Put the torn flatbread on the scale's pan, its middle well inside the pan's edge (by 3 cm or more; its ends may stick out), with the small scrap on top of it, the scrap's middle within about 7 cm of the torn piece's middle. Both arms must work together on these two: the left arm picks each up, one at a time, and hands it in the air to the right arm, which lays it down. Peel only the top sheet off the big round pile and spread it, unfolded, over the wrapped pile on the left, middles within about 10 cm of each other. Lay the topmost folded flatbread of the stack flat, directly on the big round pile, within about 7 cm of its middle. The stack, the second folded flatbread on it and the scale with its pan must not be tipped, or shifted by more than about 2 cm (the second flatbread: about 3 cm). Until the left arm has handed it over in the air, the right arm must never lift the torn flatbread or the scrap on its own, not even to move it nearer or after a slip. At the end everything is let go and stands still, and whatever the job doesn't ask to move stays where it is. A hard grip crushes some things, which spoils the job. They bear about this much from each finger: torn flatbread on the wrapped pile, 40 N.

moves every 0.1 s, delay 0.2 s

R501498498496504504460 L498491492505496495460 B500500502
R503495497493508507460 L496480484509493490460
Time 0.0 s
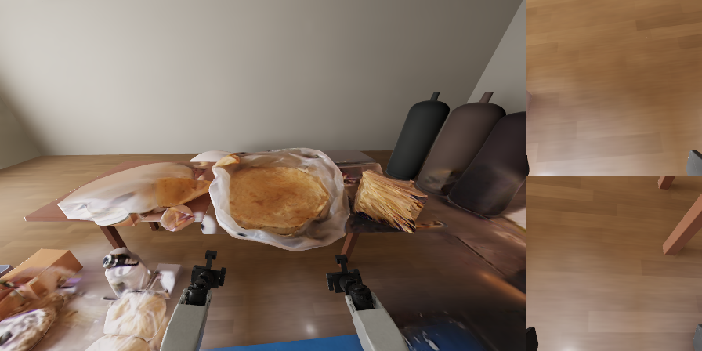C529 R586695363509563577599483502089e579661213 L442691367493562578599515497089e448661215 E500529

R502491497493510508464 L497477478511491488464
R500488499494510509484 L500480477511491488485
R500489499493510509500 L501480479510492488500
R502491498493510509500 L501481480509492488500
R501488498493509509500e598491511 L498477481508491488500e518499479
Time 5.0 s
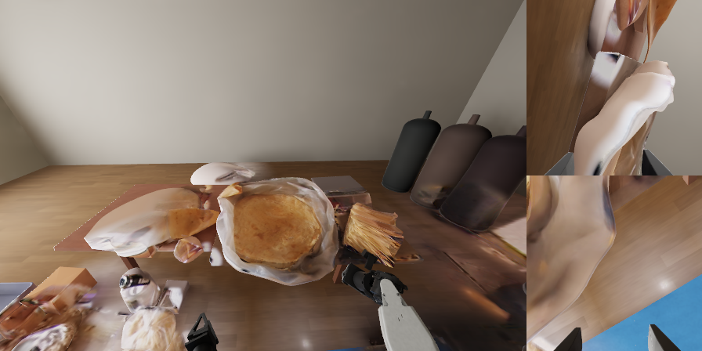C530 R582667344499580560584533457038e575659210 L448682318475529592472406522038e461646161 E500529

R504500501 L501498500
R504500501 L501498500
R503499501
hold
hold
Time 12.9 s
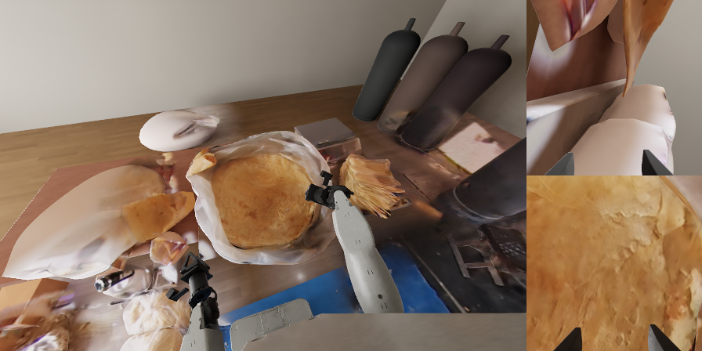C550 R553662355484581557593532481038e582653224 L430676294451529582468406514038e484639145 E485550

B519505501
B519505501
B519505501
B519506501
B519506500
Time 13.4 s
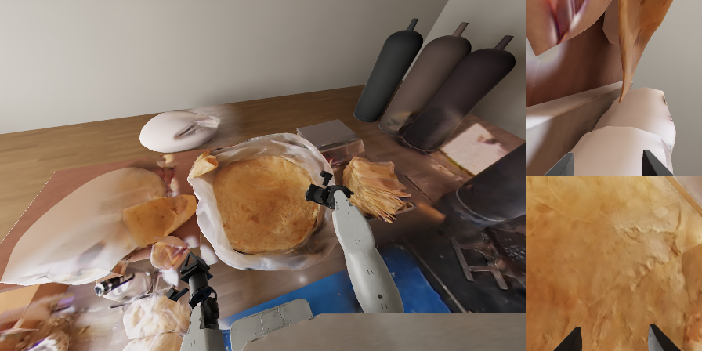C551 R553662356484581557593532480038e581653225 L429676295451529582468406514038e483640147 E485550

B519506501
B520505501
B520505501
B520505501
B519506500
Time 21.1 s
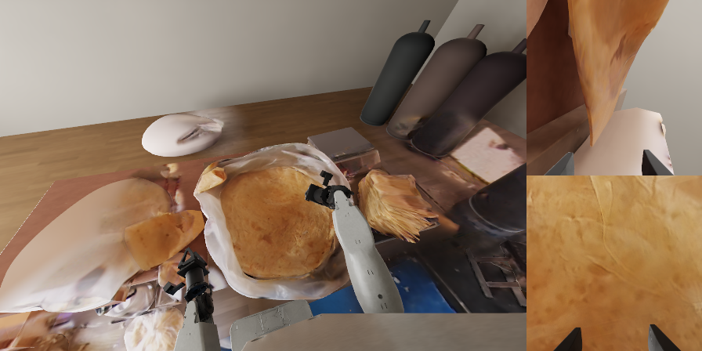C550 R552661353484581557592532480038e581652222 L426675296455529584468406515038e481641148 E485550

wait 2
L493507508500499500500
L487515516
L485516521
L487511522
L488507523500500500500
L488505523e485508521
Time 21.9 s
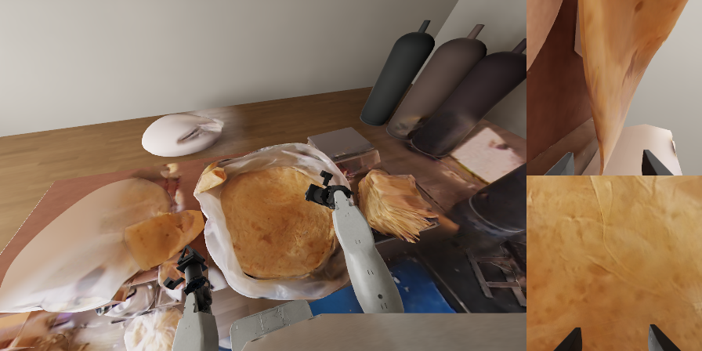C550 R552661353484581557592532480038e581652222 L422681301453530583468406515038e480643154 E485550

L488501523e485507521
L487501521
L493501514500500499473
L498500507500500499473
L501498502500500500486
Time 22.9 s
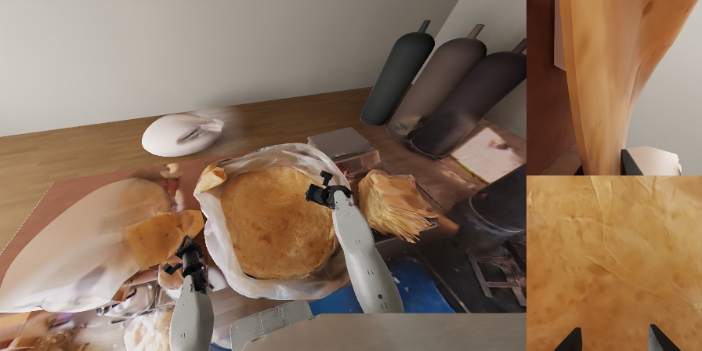C550 R552661353484581557592532480038e581652222 L415684313453529583469406515014e473648166 E485550

L500482500501500500492
L500482499501500500493
L501485497
L502490496
L502495496
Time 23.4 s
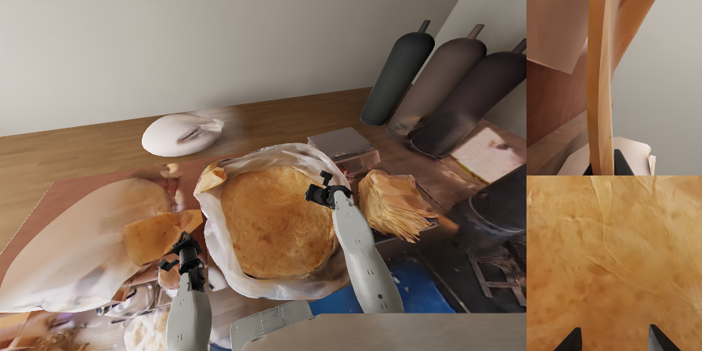C550 R552661353484581557592532480038e581652222 L414673314453527584469406513006e473648165 E485550

L501500497
L501501498499500500507
L502502498
L501502498
L500501498
L501501498
L501501498
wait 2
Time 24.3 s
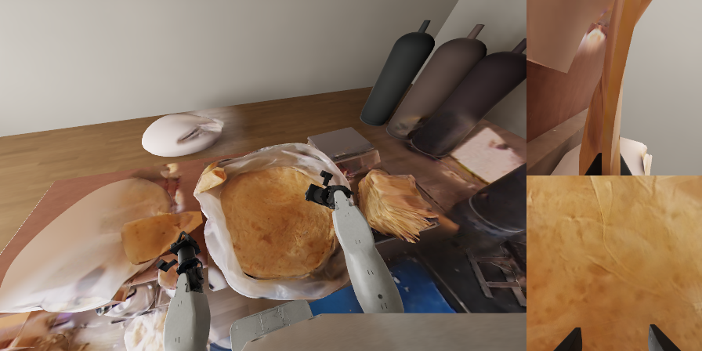C550 R552661353484581557592532480038e581652221 L414672313453528583469406514005e472648164 E485550

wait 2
R497496496505500502500 L505485502501504499500
R493493492510500504500 L509471504503508499500
R494495487511500503500e539493476 L511463505505510499500
R494496485513500503500e541490473 L513463506506510501500
R494491486516500503500 L514466507505509501500
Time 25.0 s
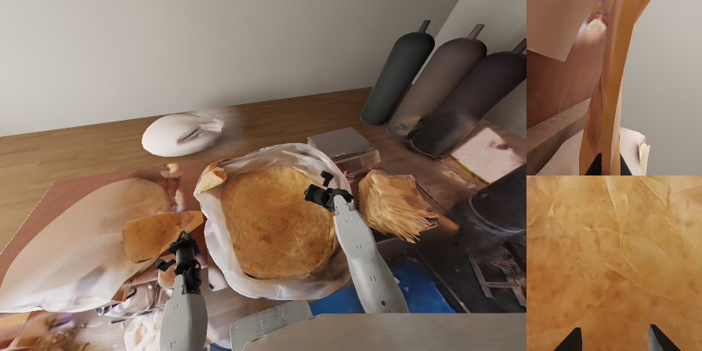C550 R550658353481574565591539483038e585651217 L416667313458529586467407516005e470647162 E485550

R494491484516501504500 L518470508505509500500e497499499
R488493482516499506500 L523471510506510500500e500499501
R490493483515500505500 L529475512506511499500
R493494484514500504500 L533479513506511499500
R492493487512500505500 L534482513506511500500
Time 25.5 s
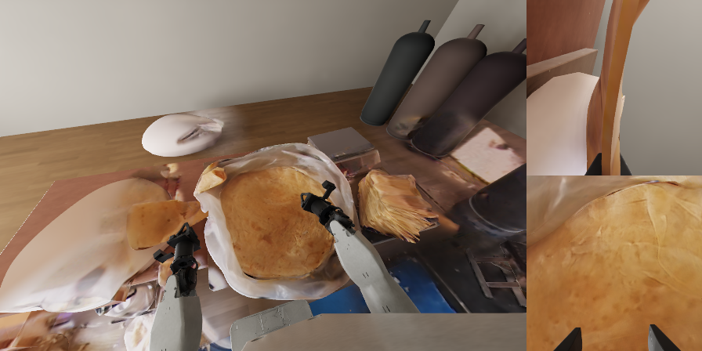C550 R545653347476552582587550494038e598647204 L423655316471524593470406515005e467647160 E485550

R491493487510499506500 L533483514507510500500
R492492489509499507500 L531483514507509500500
R492492489507498508500 L529485514506509499500
R491492490505498509500 L527486513506509500500
R491492491504498509500 L527485513506509500500e504502510
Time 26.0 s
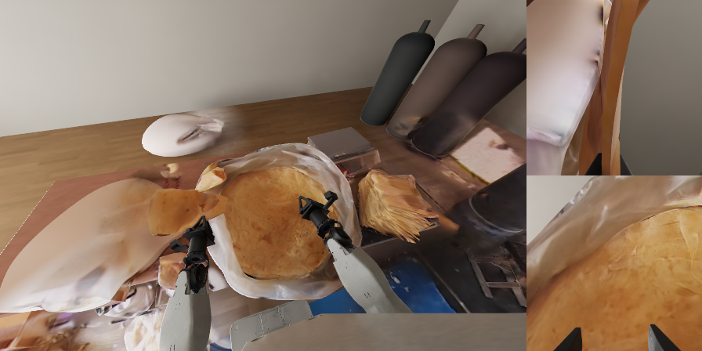C550 R541648341470528591580559508038e601644193 L442650322490517598470406514005e466647161 E485550

R491491492502497510500 L529485513506509500500e506502511
R492492493500496511500 L530486513506508499500
R493491494498495511500 L531486513506508499500
R494491496497494511500 L528486513506508499500
R493490496496493512500e494500498 L528485513507508499500
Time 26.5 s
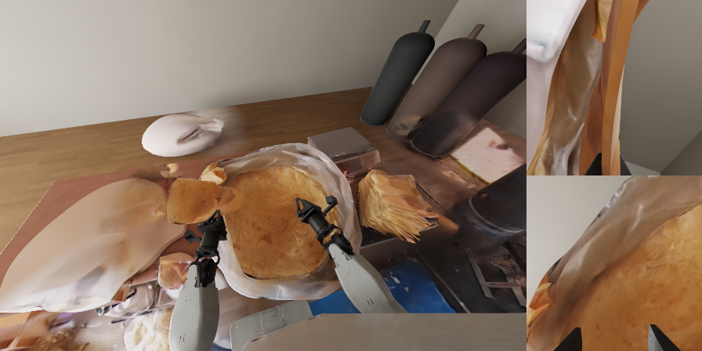C550 R536645337461518590567572515038e600643188 L456647327505512599471405512005e467648165 E485550

R494491497494493513500e493501499 L529484513507509499500
R494491498492493514500 L529485513506509499500
R493491498491491513500 L528485513506508499500
R494490500491491513500 L528484513506508499500
R495489501491492513500 L528485512506509499500
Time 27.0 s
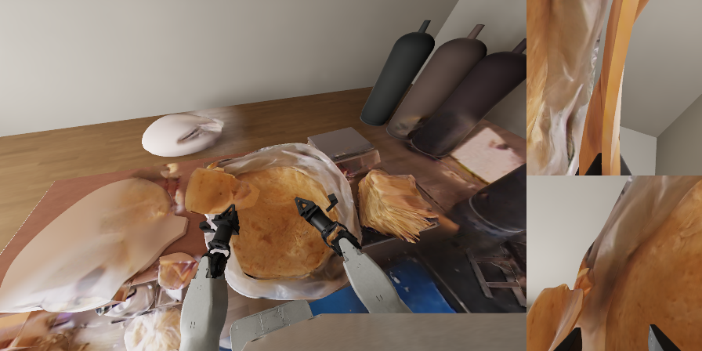C550 R533642335446518582547588512038e599643188 L471645332519505598471405510005e466649170 E485550

R495490501491492512500 L528484513506509499500
R494491501491491512500 L528484513506508499500e507502518
R495492501491492511500 L526485512506508499500e508502517
R497493502493494509500 L523486510506506499500
R497493501495495508500 L520486508505505499500
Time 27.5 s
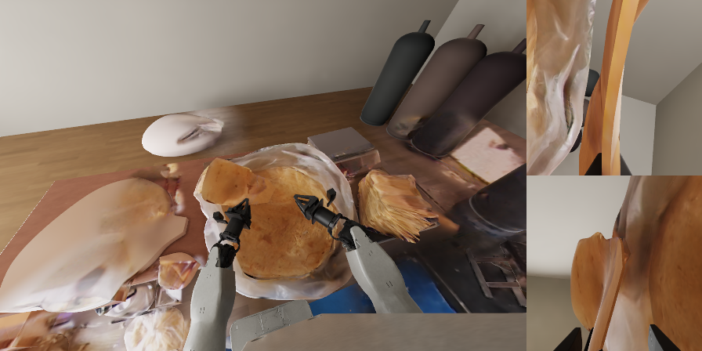C550 R530637335430516569524597502038e598645193 L485642337533499594472405509005e466651176 E485550

R498497501497497504500 L510488506504503499500
R498497501497497503500 L509489506504503499500
R498496500497497504500 L510489505504503499500
R499496501497497504500e512498508 L511489505504503499500
R499497501497498503500e515497508 L510489505503503499500
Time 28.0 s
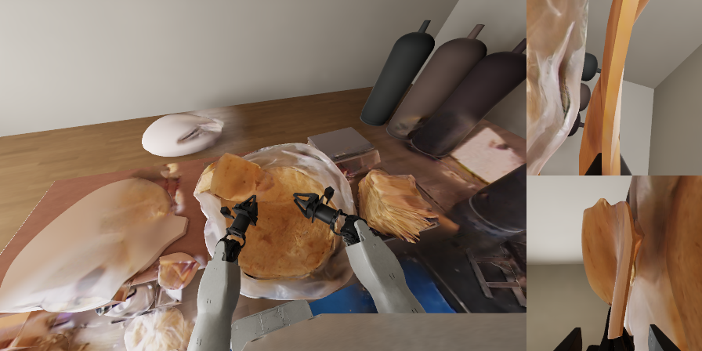C550 R529635335423514562513599495038e598646197 L492641339539496592472404508005e467651180 E485550

R500498501498498502500 L509488505503503499500
R499497500498498503500 L509489504503503499500
R498498500498497503500 L509490504504503499500
R499498500e511497506 L507490504503502499500
R500498501e511497505 L504490503503501499500
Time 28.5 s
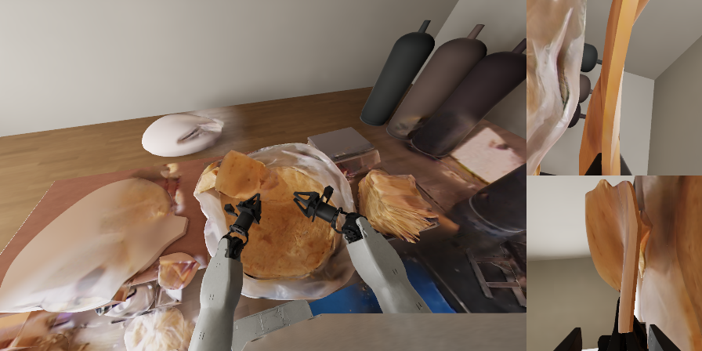C550 R529634335420512559508599491038e602645199 L495640340542495591472404507005e467651183 E485550

L502490502
R500498501 L502490502
R500498500 L502491502
R500498500 L502491502
L501492501
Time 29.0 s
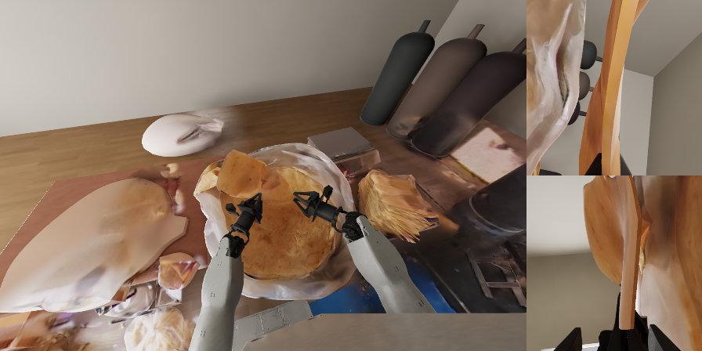C550 R528635335419512557508599490038e604645201 L496640341543494590472404507005e467652184 E485550

L501495500
L501496500
L500497500
L500497500
L500498500
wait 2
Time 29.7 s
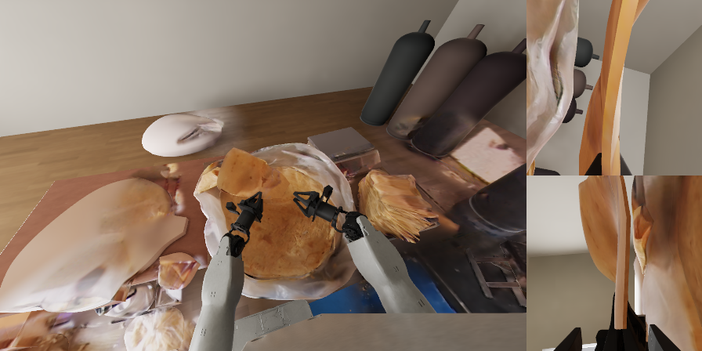C550 R528634335419511557507599490038e604645201 L497638341544492590471404505005e467652184 E485550

hold
R491502509498498501500
R482505517497495501500
R479504521498495500500
R482500520499496500500
R489500512e504500520
R489501508e504499515
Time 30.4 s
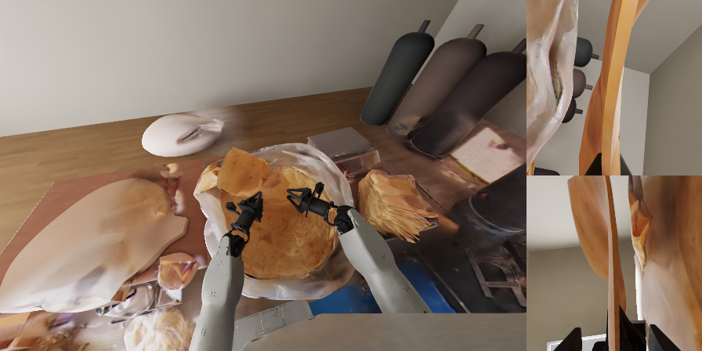C550 R522637340416512553506599487038e602647209 L497638341544491590471404505005e467652184 E485550

R491502508
R491502509
R491499506
R493498505
R493500505
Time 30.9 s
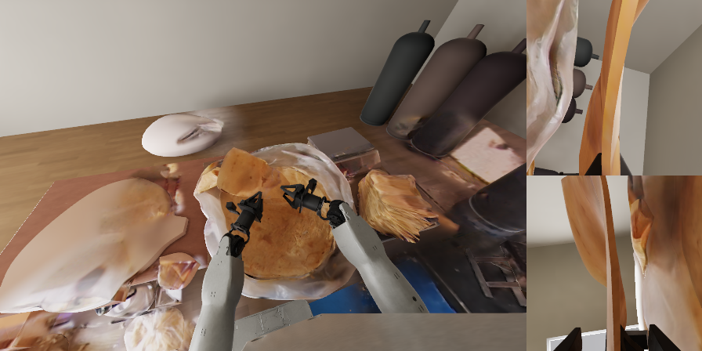C550 R517637344415513551506599486038e602648216 L497638341544491590471404505005e467652184 E485550

R493501505
R493500504
R493500504
R494500504e501499506
R497499502500500500467e503498504
